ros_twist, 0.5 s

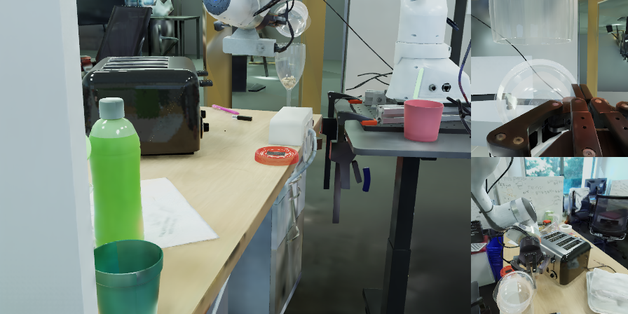R 369 -75 261, -34 -92 -21, 93 -36 4, 4. Camera 355 1415 344, 7 -95 -29, -100 -8 0

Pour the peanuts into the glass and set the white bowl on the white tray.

twist: {linear: {x: -0.001, y: 0.000, z: 0.001}, angular: {x: 0.00, y: 0.01, z: 0.00}}
gripper: {position: 0.000}
